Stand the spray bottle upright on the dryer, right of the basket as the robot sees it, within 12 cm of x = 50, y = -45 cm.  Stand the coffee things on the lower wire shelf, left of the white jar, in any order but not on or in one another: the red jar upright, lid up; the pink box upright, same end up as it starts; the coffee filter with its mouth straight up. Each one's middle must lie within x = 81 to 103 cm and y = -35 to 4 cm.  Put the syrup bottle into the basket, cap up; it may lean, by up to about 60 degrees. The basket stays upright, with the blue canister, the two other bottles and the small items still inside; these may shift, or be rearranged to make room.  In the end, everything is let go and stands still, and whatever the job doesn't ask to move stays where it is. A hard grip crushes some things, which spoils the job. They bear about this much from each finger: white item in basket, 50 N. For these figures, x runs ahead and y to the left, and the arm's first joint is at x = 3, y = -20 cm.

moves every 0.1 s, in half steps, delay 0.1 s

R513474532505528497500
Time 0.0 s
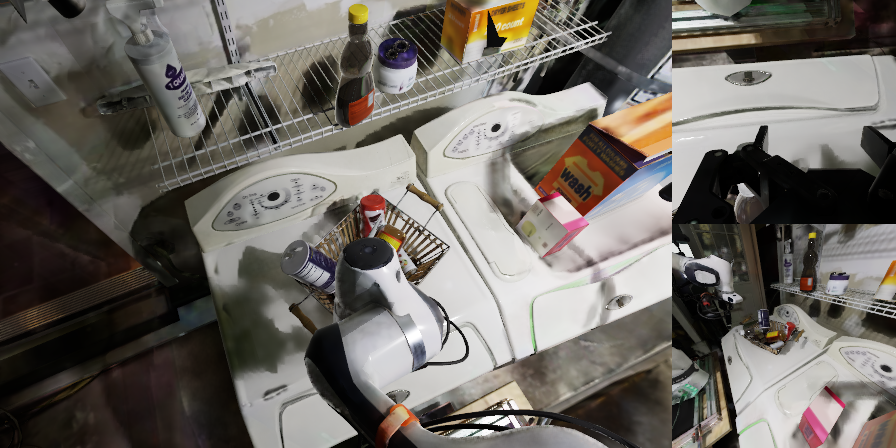C560 R509693274498596473404491472084e571589196

R526448566511556494500
R537424598515582493500
R548408617518594490500
R552422620518600490500
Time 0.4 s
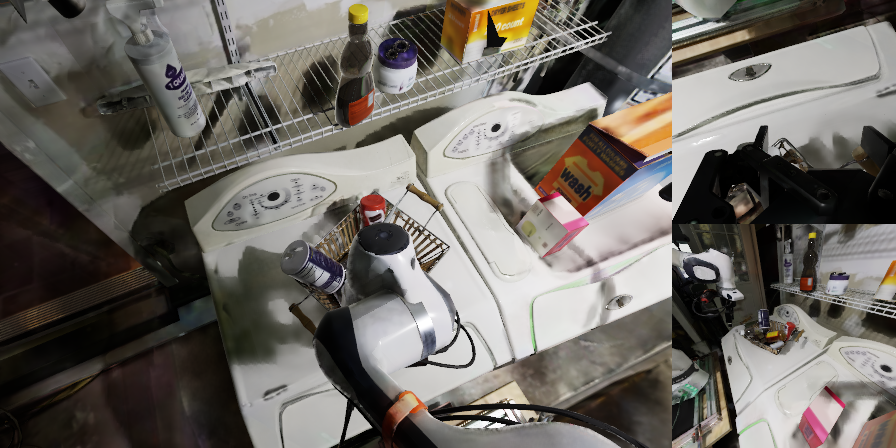C560 R513686285493598480400494504084e569589195

R551442616518600488500
R549480612518598488493
R546512611515594486493
R544544611515594486490
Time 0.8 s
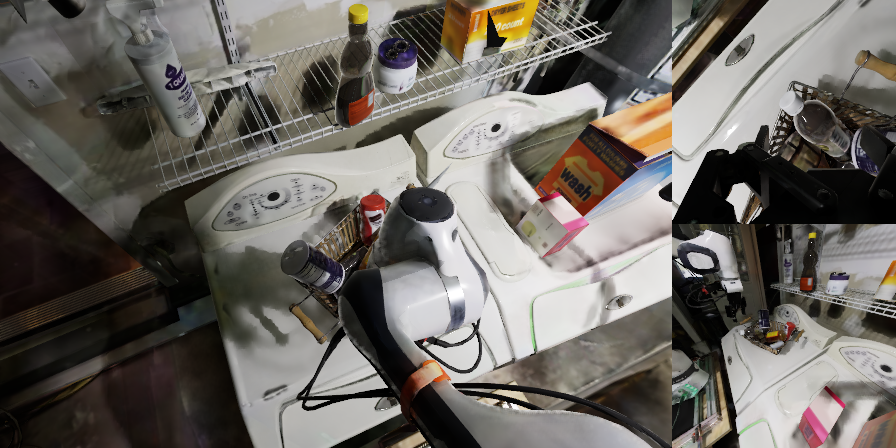C560 R519680300490599492411495546080e565589195

R543566614514594487500
R537568598512580487495
R534562581508566490500
R521540551505544493500
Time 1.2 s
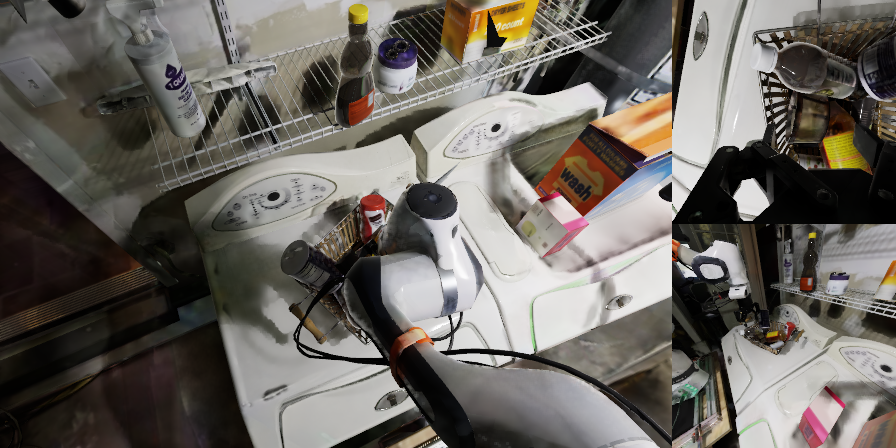C560 R526689316494600503442494581073e559587203

R512520528503526495500
R505502515503514495500
R504494509503508495500
R504492509503504495500
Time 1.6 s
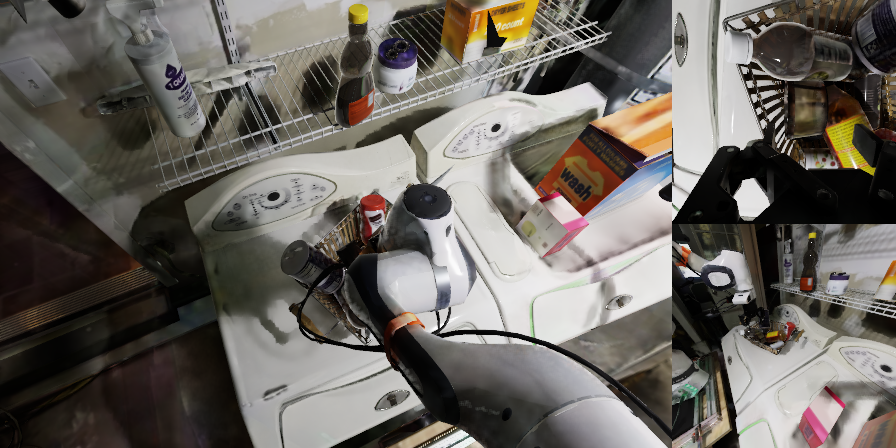C560 R527692319495600504450494586072e557586207

R504492509503504497500
R504492507
R503494505
R502496502
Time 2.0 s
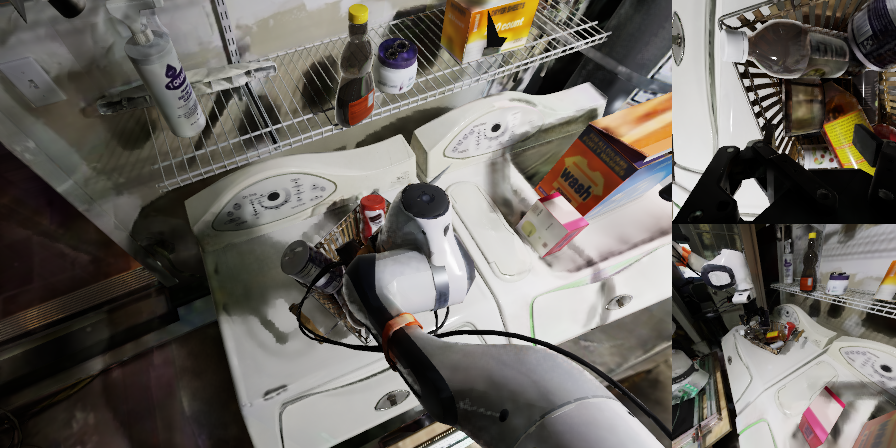C560 R527692320496600505451494587072e557586207

hold
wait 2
R502526498
R502552498502498500500
R502574498
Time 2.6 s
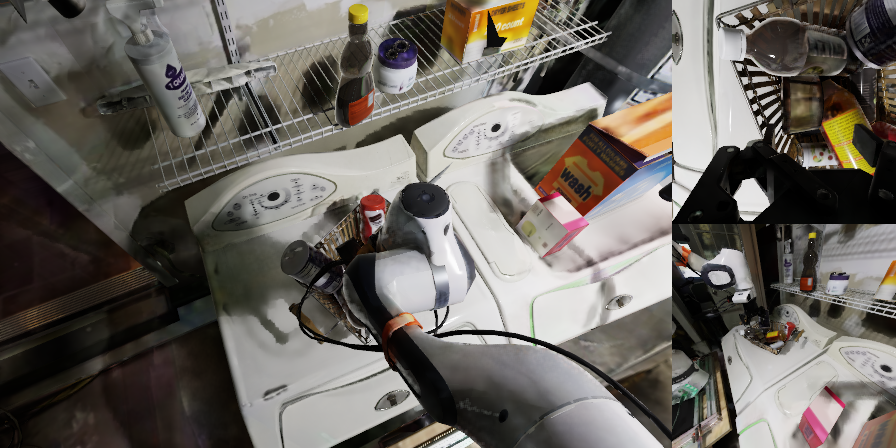C560 R527692320497600506452493587072e556586208

R502590498
R502590498
R500584500
R500560502
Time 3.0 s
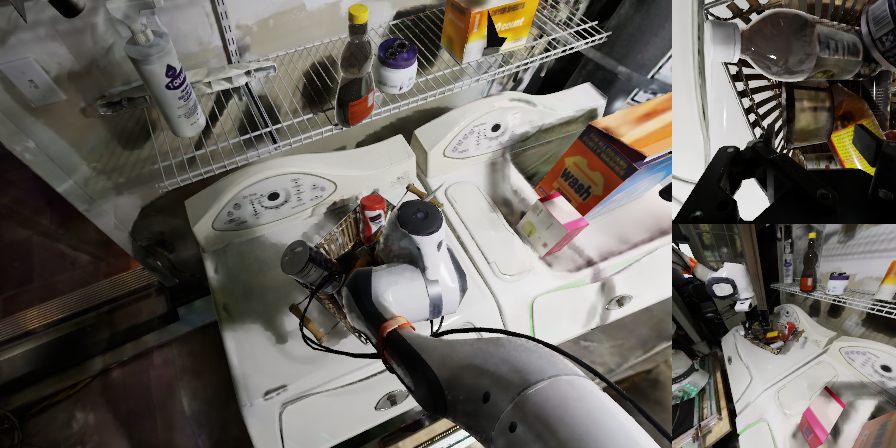C560 R527704320497600507451492587072e556585212

R500540500
R500522500
R500514500
R500512498
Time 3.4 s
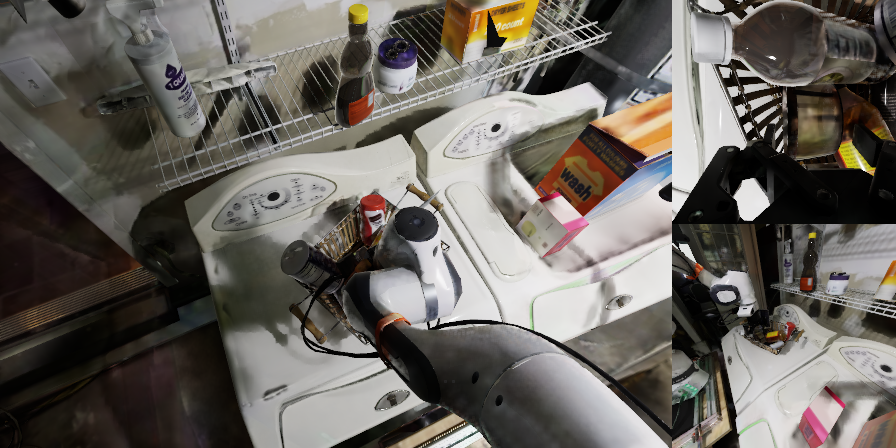C560 R527707321497600507451493587072e556585216

R500512498
R502514498500500500460
R502512498500500500460
R502508498500500500460
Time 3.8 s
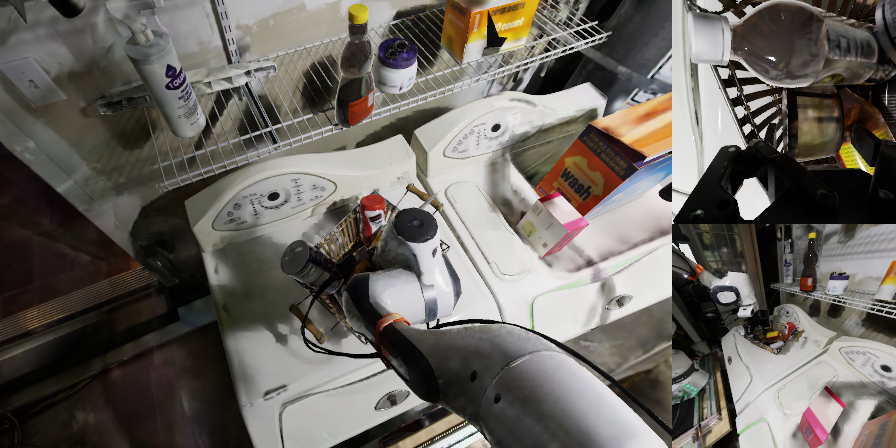C560 R527708321497600507451493587065e555585216

R500504500500500500460
R500502500500500500460
R500502500500500500460
R500502500500500500460
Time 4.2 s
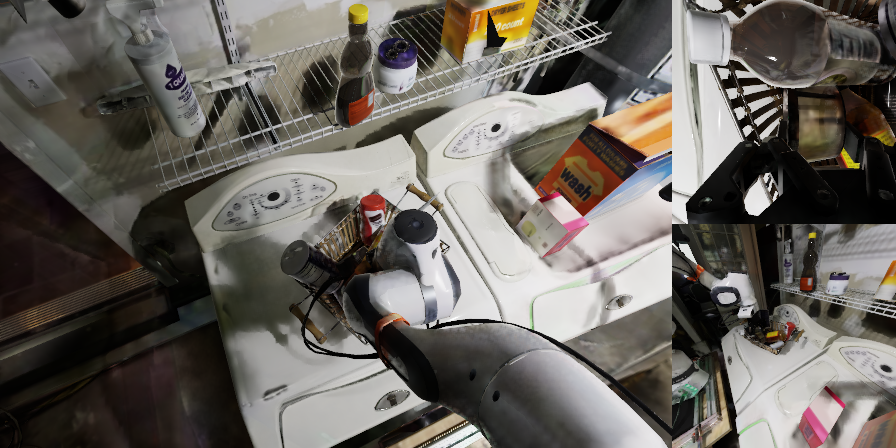C560 R527709320497600507451493587050e555585217

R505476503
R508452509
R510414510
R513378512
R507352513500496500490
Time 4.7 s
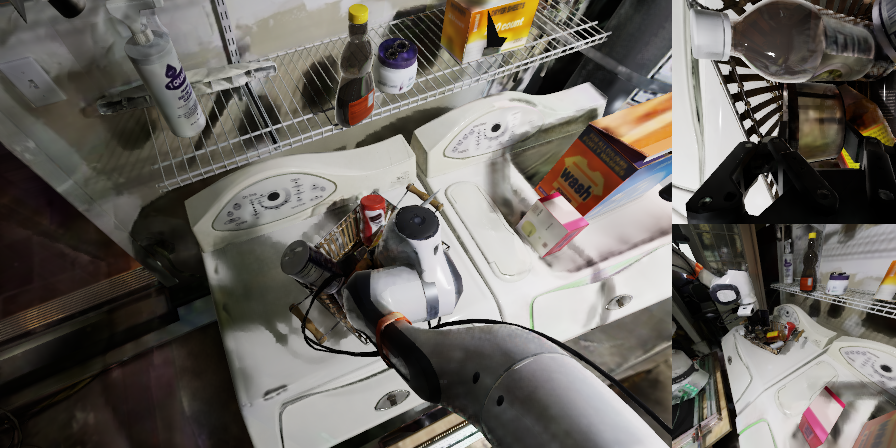C560 R528705321497600507451493587050e556585215

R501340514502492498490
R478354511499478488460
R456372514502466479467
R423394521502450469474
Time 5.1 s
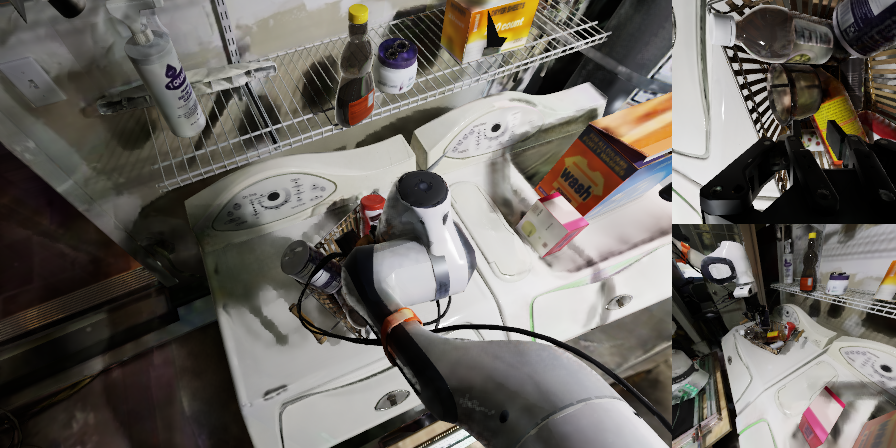C560 R527682325502599510446493584017e556586207

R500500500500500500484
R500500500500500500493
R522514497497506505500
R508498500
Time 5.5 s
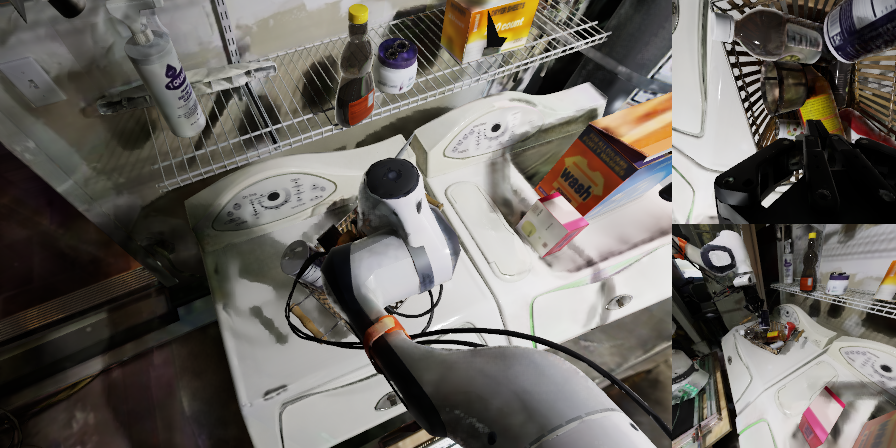C560 R525679326507599512442495581000e555586207

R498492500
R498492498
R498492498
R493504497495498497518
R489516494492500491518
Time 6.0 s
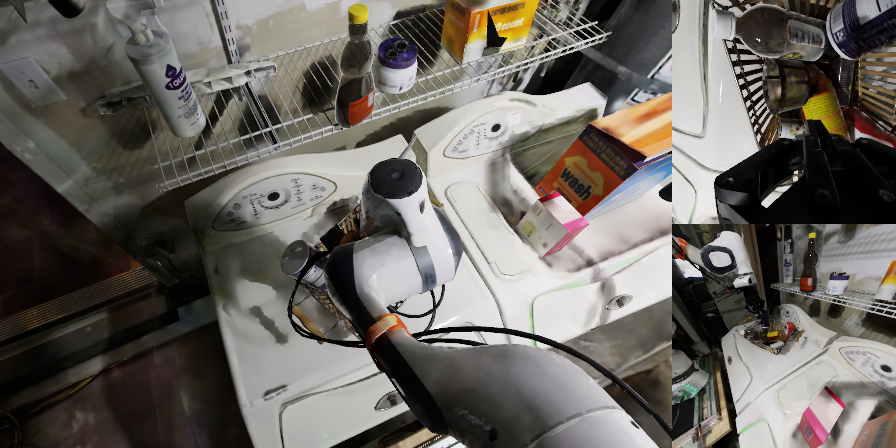C560 R525679326507599512442495582002e555586208

R486528493488502484534
R483538489486504481525
R480542492483506479534
R480542494481506478525
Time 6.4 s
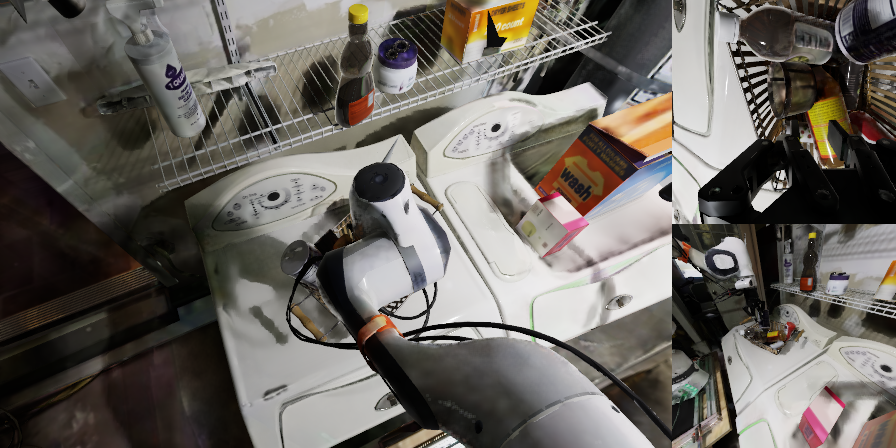C560 R524683325513599508442501581034e554586210

R483540496481508478534
R483540497483508477525
R488526501486508485516
R493514504490506490507
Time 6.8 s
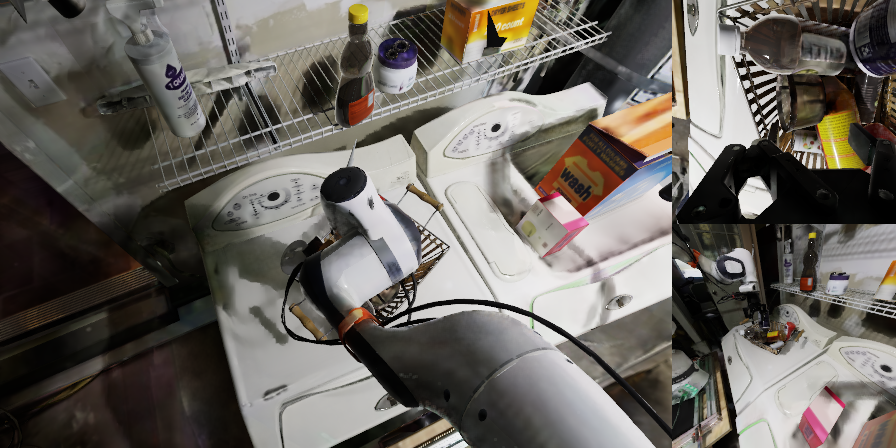C560 R521690323524597500445513582073e553585219

R497502505494504493500
R501496504497504495500
R500494500497504495500
R502494498497504495500
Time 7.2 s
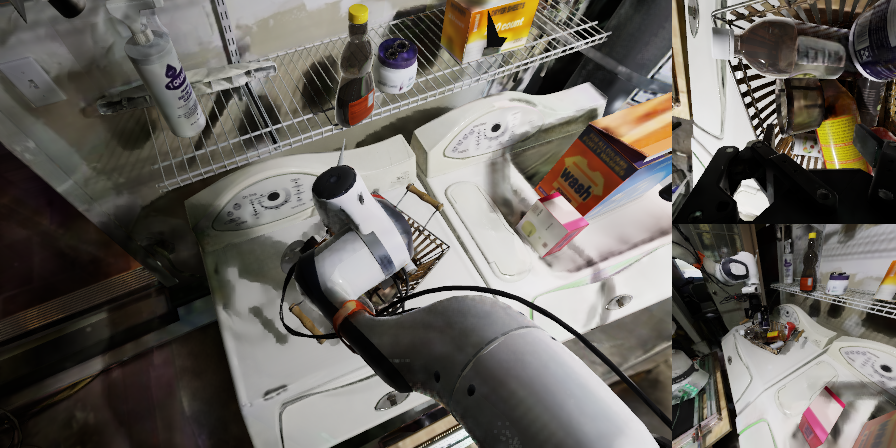C560 R521691324525597499445515582073e552585222

hold
hold
hold
hold
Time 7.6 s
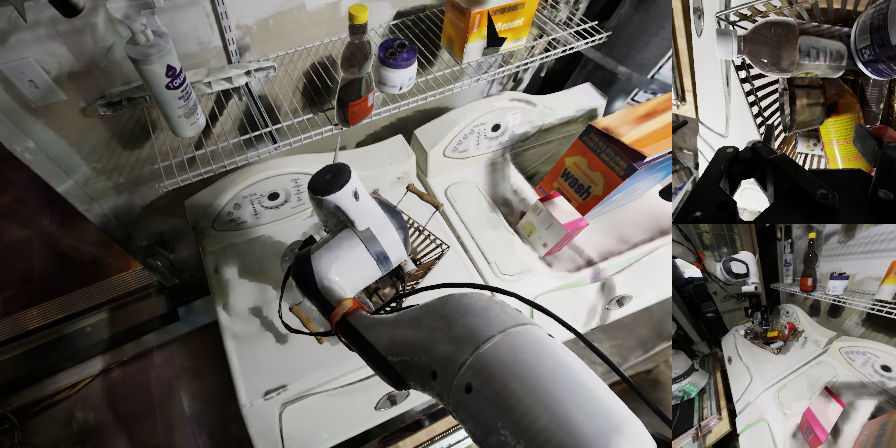C560 R521690323527596497447517583073e552585223

hold
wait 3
R506526499
R514550497502502500500
R520572496
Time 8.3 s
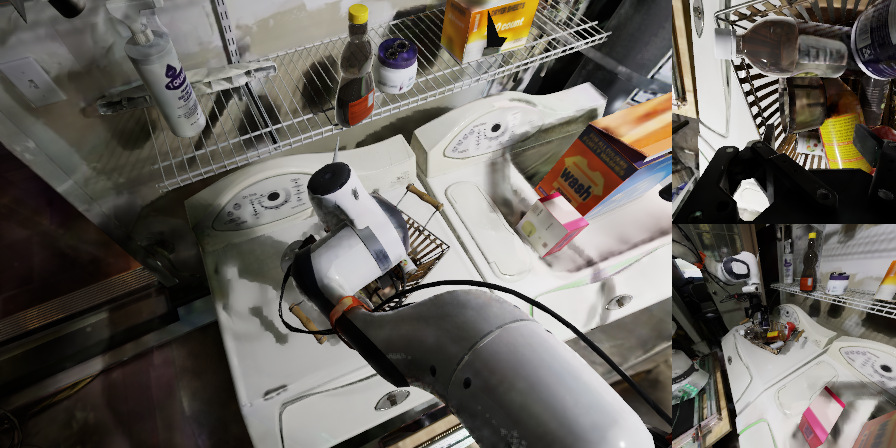C560 R521692323528596497447518583073e552586225

R522588497502504500500
R522586497
R520580498
R514556497
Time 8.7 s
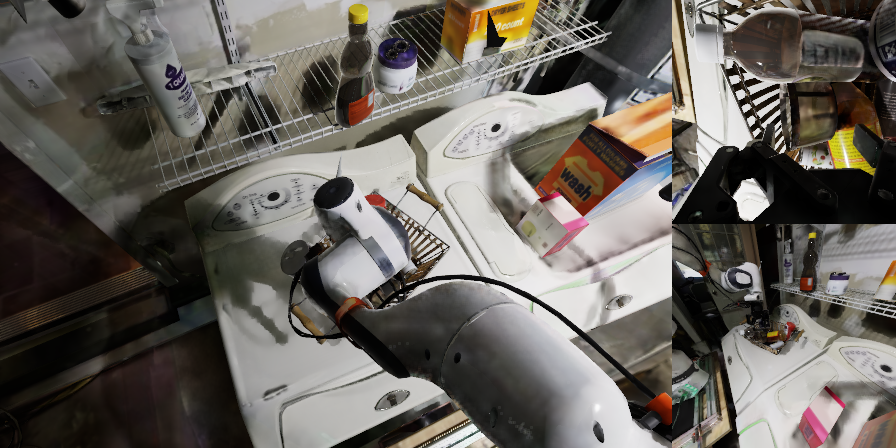C560 R525703323529596495449519584073e552586229

R508534498
R504516499
R502508500505498503500
R502508500505498503500
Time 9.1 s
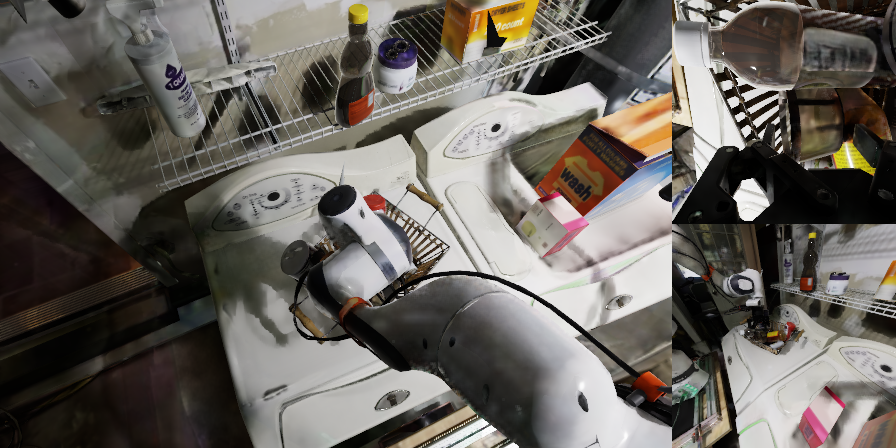C560 R525706323529596495449520584073e552586231

R504508499505498503500
R505508497504498501460
R507504496502500502460
R505500497502500502460
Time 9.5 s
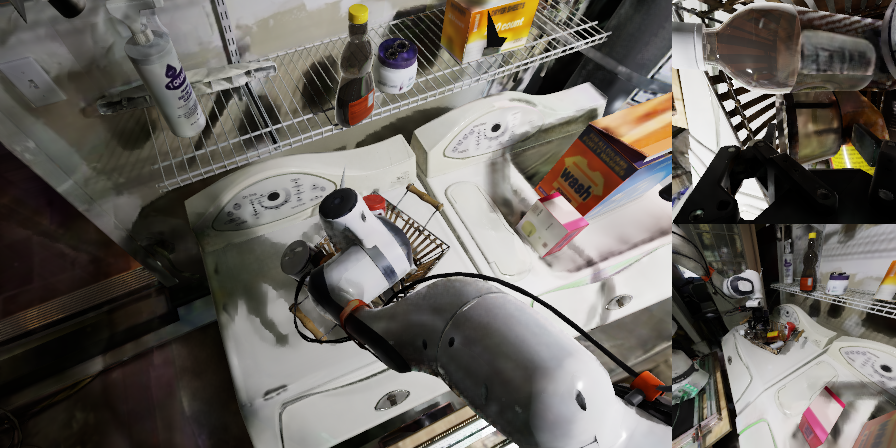C560 R525708323528596496449518584061e552586231

R506496499502500500460
R502494498502500500460
R502496498500500500460
R500498498500500500460
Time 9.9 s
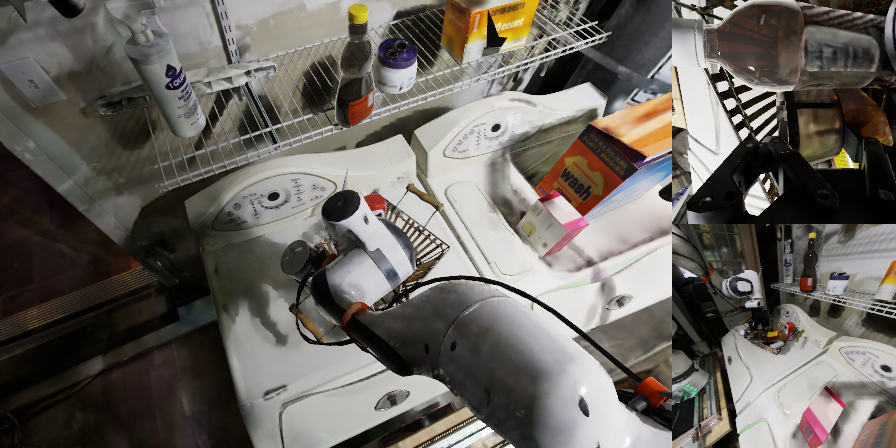C560 R526708323527596497449517584049e552586230

R500500498498500500460
hold
hold
hold
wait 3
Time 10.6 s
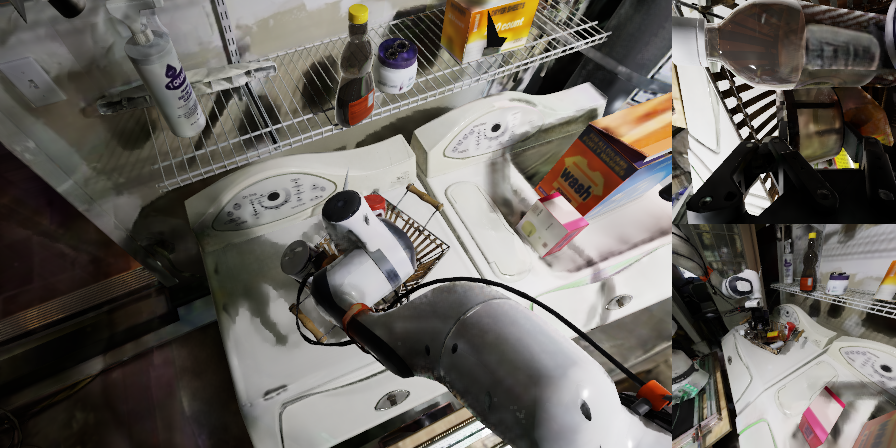C560 R526707323527596498449517584049e552586230

hold
hold
hold
hold
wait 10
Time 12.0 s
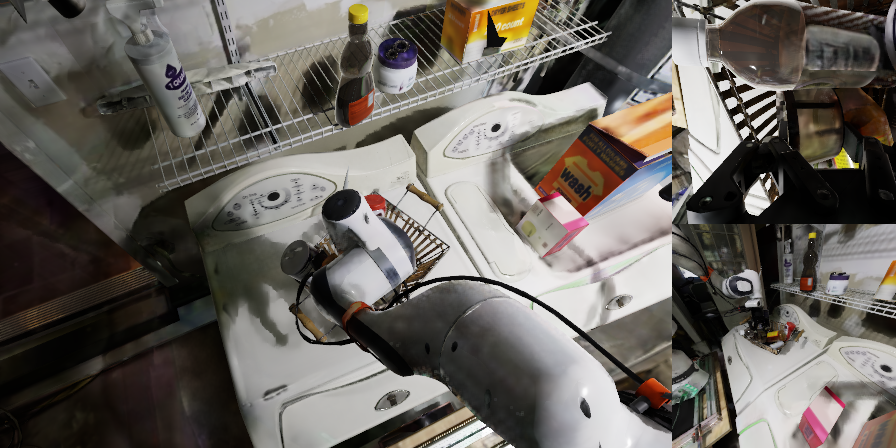C560 R526707323527596497449517584049e552586230

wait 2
R502488502
R505476503
R508460507
R510446510
R511426514
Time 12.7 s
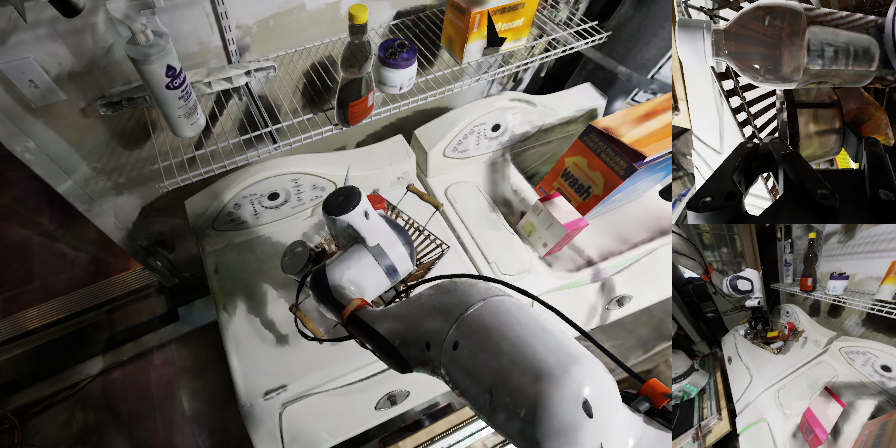C560 R526705323527596494449520584049e552586229

R510410516506498501490
R506392519508498500490
R504380520508498500490
R504374520508498500490
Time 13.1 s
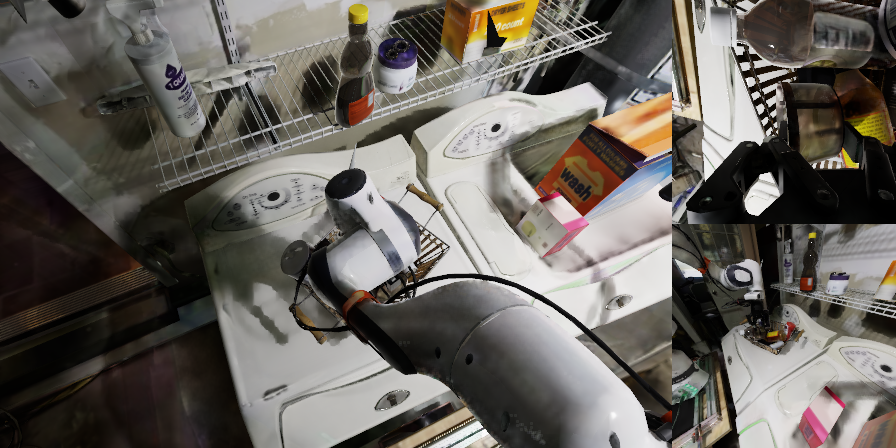C560 R528696323528596493450521584049e553586226

R505372522508498500490
R504406520508498500490
R502440518508498500490
R501470514508498500490
